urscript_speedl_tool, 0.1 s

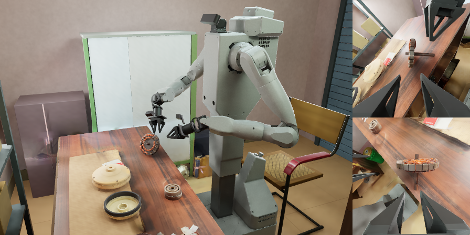R -119 669 1583, 0 78 -62, -88 29 37, 35. L -34 651 1463, -87 47 18, 42 48 77, 45. Camera 775, 0 34 94, 100 0 0

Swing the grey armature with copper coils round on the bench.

speedl(in_tool([0.003, -0.002, 0.010, 0.04, -0.07, -0.04]), a=5) # right
rq_move(165) # right
speedl(in_tool([-0.005, 0.001, 0.013, -0.10, 0.00, 0.12]), a=5) # left
rq_move(140) # left
